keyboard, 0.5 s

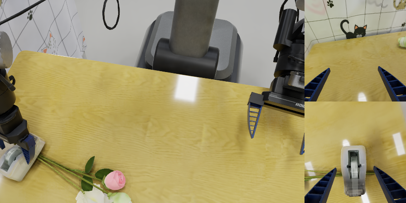R -329 660 250, -6 95 -30, -88 9 47, 82. L 278 594 250, -34 28 -90, -93 1 36, 102. Camera 715, 0 86 51, 100 0 0

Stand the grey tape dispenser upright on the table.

R> f10 s2
